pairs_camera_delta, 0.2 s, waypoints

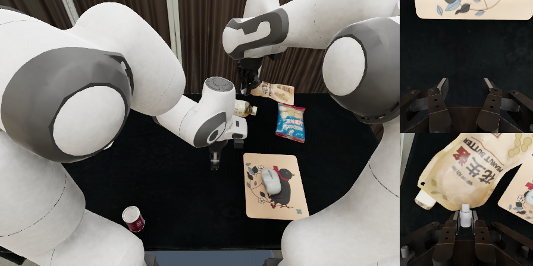R 168 -163 902, 0 64 77, 41 70 -58, 18. L 50 90 847, 1 64 77, -7 77 -64, 52. Camera 825, 0 -64 -77

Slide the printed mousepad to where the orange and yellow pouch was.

R: position x=+0 y=+0 z=+0 rotation rx=-0.1 ry=+0.0 rz=+0.0 grip=-18 | L: position x=-23 y=-14 z=-1 rotation rx=-0.1 ry=+0.0 rz=+0.1 grip=+1
